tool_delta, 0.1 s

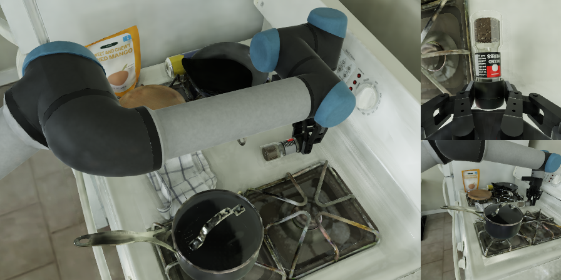R 210 810 623, -5 96 -28, -31 25 92, 39. Camera 866, 0 79 61, 100 0 0

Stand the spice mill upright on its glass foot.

R510493471492490490461
